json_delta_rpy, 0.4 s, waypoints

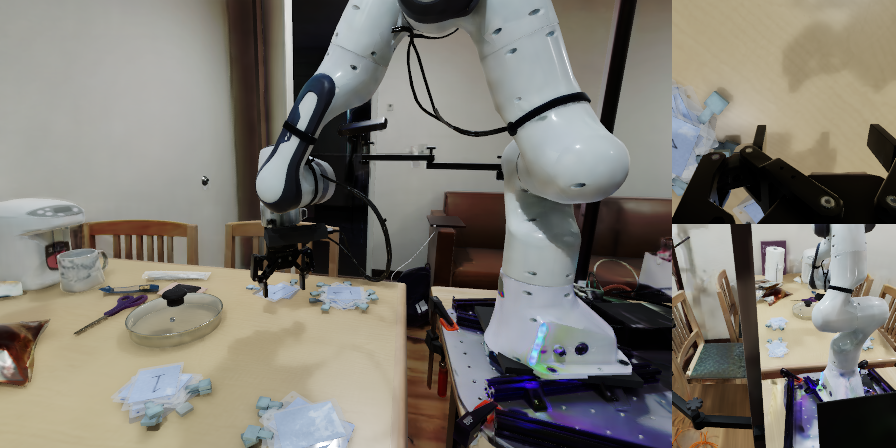R 499 -122 66, -3 2 -100, 81 59 -1, 88. Camera 257 609 417, 16 -96 -23, -99 -16 1

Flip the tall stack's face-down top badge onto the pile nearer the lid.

{"arm": {"position": {"x": -44.0, "y": 162.3, "z": 18.4}, "rotation": {"roll": -1.5, "pitch": -1.4, "yaw": 32.4}, "grip": 0.99}}
